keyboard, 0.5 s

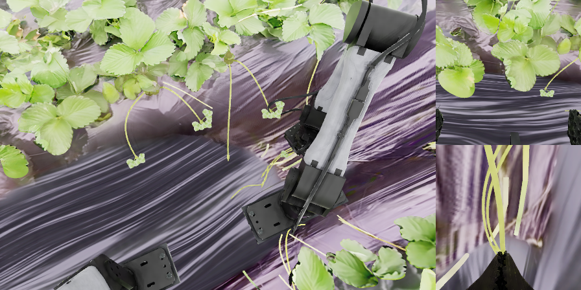R 237 859 277, 1 100 0, 57 -1 -82, 2. L -345 321 158, -19 89 42, 91 -1 42, 94. Camera 1127, -1 95 32, 100 1 0

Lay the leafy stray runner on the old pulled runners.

R> f24 e1 x2
